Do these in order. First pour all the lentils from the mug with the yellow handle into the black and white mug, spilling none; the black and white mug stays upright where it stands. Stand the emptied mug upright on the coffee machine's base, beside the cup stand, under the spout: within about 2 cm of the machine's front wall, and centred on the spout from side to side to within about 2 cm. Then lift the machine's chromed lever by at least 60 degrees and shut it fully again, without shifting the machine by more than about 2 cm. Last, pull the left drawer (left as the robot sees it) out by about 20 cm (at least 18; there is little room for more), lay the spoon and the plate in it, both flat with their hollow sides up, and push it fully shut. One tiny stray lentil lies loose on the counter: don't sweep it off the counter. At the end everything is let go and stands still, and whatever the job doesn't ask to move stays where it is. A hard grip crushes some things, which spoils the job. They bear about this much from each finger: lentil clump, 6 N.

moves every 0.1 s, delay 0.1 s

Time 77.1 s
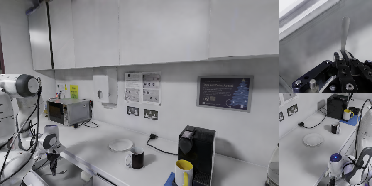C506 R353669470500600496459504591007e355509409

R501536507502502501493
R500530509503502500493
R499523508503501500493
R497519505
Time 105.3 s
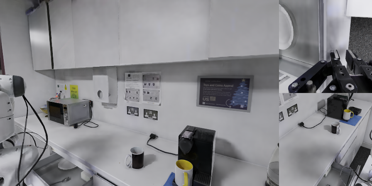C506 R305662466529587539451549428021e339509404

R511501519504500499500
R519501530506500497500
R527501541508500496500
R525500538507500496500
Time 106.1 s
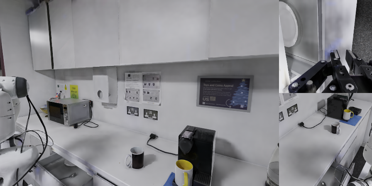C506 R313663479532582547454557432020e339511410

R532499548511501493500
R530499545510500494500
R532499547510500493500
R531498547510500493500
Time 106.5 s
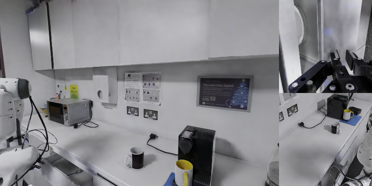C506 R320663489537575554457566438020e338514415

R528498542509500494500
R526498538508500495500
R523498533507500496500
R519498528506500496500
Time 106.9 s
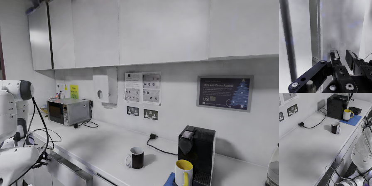C506 R327663499541570559461572442020e337516420

R517498525505500497500
R515497522505500497500
R513497519504500498500
R512497518503500498500
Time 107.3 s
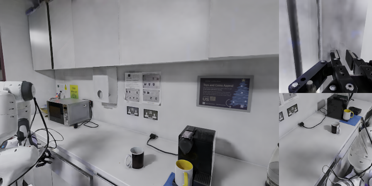C506 R330663504543567561462574445020e337517422

R512497517503499499500
R513497517503499499500
R513498517
R512498515
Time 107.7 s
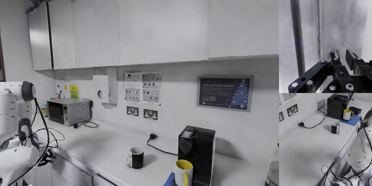C506 R332663507543566562463576446020e337518423

R510498513
R509497510
R507497508
R507497507
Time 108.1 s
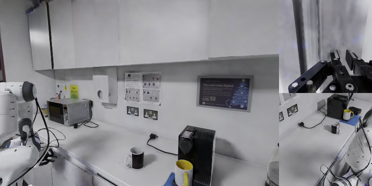C506 R332663508544565562463576446020e337518424

R507497507
R506498507
R505498505
R504499503
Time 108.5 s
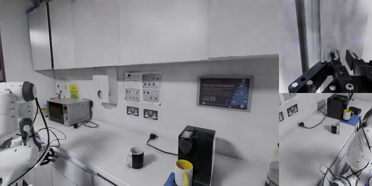C506 R333663509543564563463576447020e337518424

R503500502
hold
hold
R502500501
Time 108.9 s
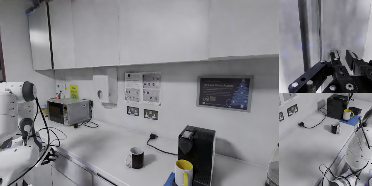C506 R334663510543564563464577447020e337518424

R503500502
R503501503
R504501504
R504501505
R504501505
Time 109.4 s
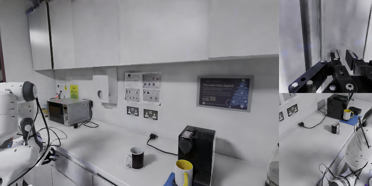C506 R335662511544564564464577448020e337519425

R504501505
R503501504
R502501503
R502501503
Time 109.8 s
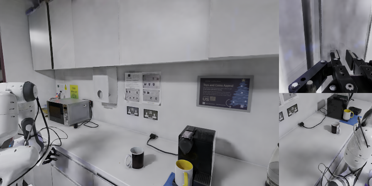C506 R335662512544564564463577448020e338519425

R498499496
R493497488
R485486477498500500511
R478475466497500501511
R475456460496500502532
R477440459495499502524
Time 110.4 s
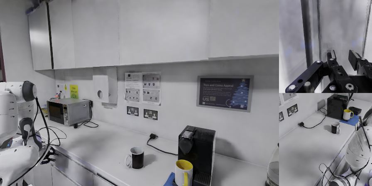C506 R333660510544565562462576447032e338517422

R483431461495498502540
R487429462494498503535
R490441464494498503535
R492455467495498502526
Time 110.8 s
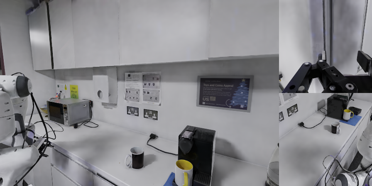C506 R327640504542568560460573445071e345509405

R494474471496498501517
R495490476496498501507
R496499479496498500500
R495503482496498500500
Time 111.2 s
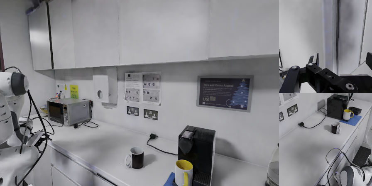C506 R327633501541569560459572445088e349506396

R495503484496498500500
R494502485497498500500
R495500487
R496499491
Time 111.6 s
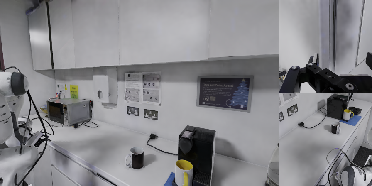C506 R326634498541570558460571442088e350506395

R499498495
R500498498
hold
hold
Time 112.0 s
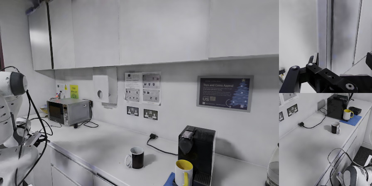C506 R325634496540571558460571442088e350506393

hold
R500501502
R500501502
R500501502
R500501502
R500501502
R500501502
R500501501
R500501502
R500501502
R500501502
R500501502
R500501502
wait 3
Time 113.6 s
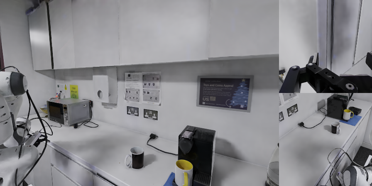C506 R325634497540571558460571442088e350506393

hold
hold
hold
hold
